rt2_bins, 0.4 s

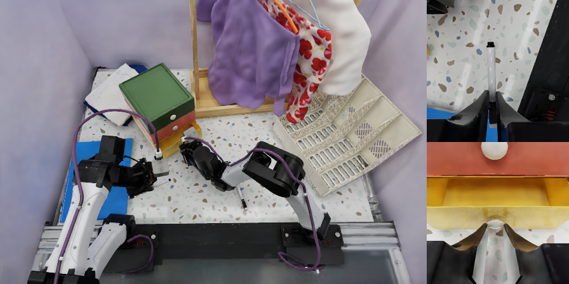R 329 131 47, 79 57 -23, 58 -81 1, 22. L 133 214 153, 19 -60 -78, -95 -30 1, 9. Camera -157 31 973, 48 -1 -88, -1 -100 1

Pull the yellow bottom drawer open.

0 102 110 128 128 128 128 255 128 128 128 128 128 128 255
